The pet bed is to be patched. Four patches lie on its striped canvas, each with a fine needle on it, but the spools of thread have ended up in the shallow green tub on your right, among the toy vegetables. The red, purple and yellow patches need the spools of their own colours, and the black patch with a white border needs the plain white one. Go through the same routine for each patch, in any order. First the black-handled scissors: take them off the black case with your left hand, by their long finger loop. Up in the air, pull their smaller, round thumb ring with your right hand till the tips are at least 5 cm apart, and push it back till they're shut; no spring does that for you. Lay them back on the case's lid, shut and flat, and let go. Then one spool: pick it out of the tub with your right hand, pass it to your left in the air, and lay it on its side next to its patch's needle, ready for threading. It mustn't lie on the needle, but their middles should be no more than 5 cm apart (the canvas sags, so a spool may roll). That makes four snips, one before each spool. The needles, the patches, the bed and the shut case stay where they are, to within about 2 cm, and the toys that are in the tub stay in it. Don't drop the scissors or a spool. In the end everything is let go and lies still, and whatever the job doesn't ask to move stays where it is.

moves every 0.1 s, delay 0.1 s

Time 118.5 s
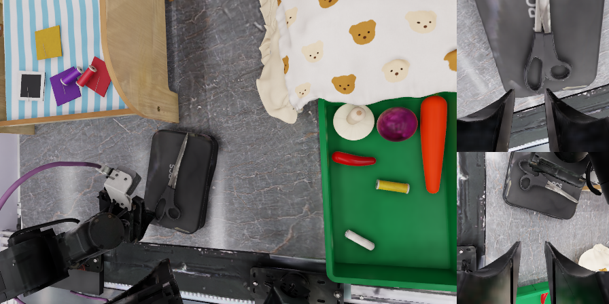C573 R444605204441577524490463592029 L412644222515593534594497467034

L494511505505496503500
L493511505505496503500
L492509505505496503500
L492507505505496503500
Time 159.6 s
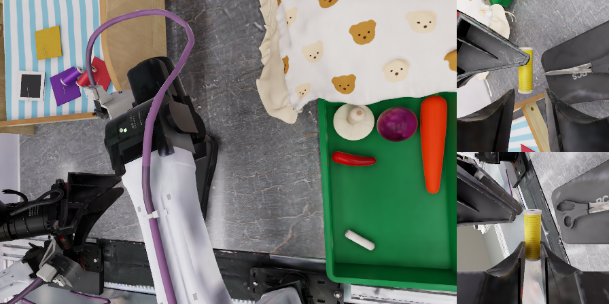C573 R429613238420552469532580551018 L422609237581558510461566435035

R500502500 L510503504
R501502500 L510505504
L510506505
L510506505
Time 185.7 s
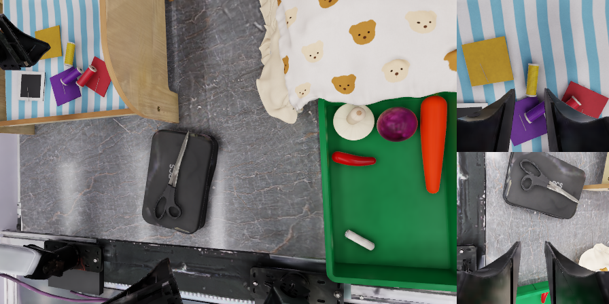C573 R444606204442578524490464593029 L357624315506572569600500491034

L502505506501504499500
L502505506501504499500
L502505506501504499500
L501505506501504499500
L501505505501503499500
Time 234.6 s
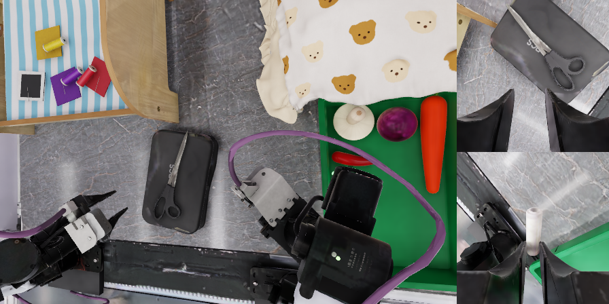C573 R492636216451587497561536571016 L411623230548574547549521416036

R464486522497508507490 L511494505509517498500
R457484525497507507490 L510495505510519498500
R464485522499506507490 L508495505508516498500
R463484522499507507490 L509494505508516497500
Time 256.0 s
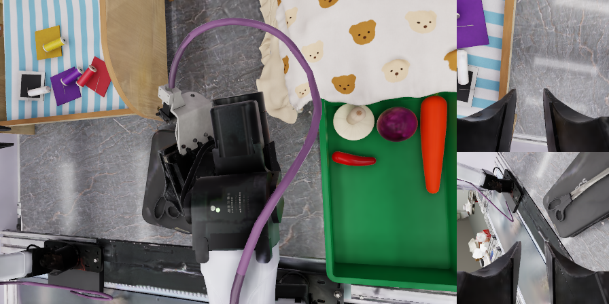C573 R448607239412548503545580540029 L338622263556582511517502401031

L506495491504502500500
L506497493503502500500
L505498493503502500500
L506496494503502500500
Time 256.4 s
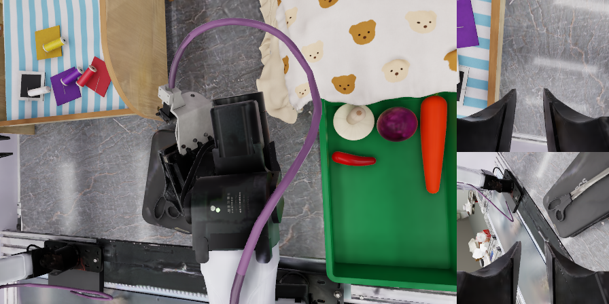C573 R448607239412548503545580540029 L340621259556582512517503401031

L505495495504502500500
L505496495503502500500
L505497494503501500500
L505497496
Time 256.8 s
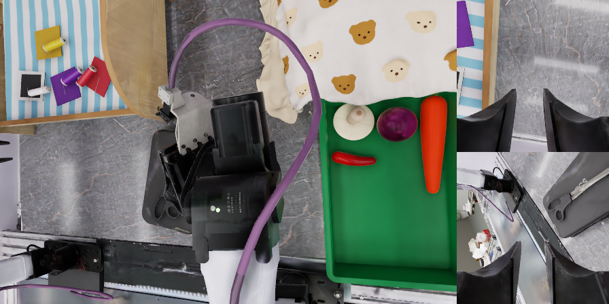C573 R448607239412548503545580540029 L340620255556582512517504401031

L504498498
L503497502503501500500
L503499504
L502500504
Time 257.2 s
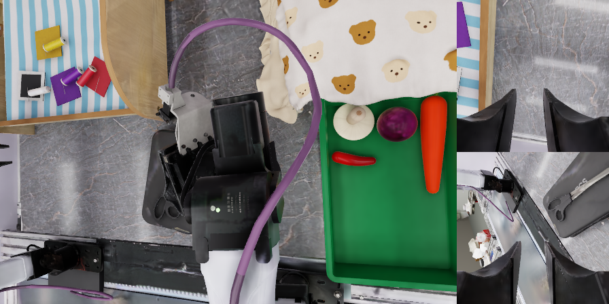C573 R448607239412548503545580540029 L341619254556582513517504402031

L502500504
L502500504
L502499503
L502499502
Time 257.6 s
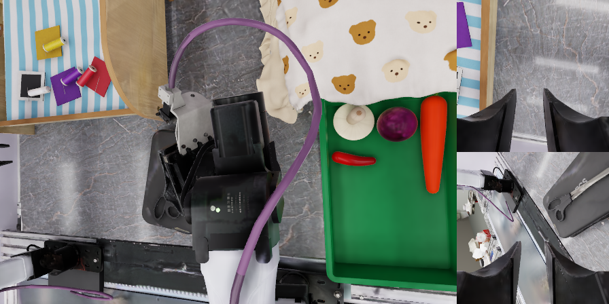C573 R448607239412548503545580540029 L341620254555582513517505402031

L501499501
hold
hold
hold
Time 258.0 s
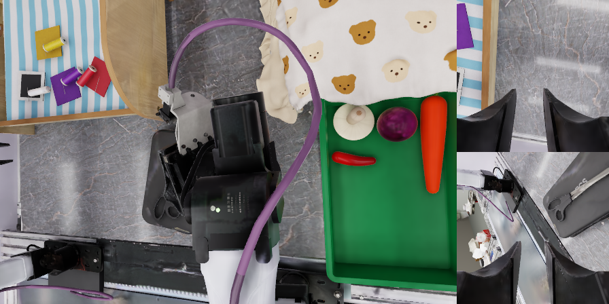C573 R448607239412548503545580540029 L341620255555582514516506401031

hold
hold
hold
hold
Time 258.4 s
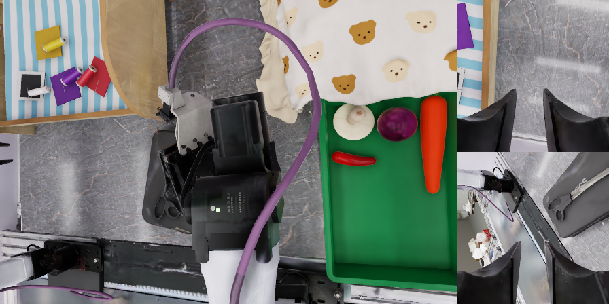C573 R448607239412548503545580540029 L341620255555582514516506401031

hold
hold
hold
hold
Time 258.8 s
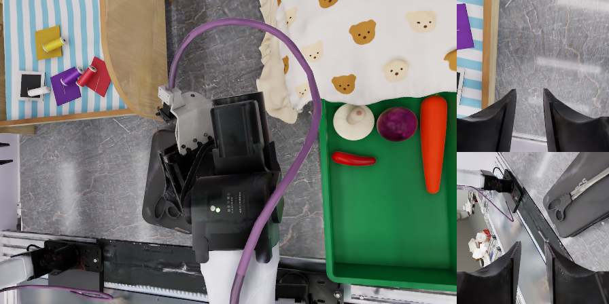C573 R448607239412548503545580540029 L341619255555582514516506401031

hold
hold
hold
hold
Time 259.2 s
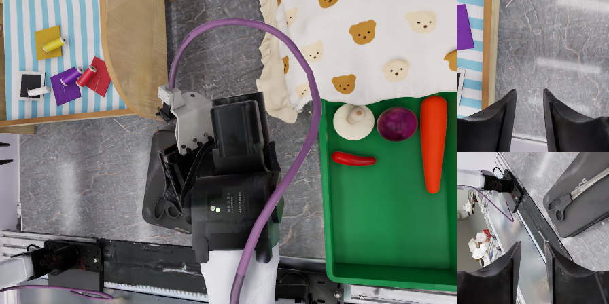C573 R448607239412548503545580540029 L341619255556582514516506402031

done
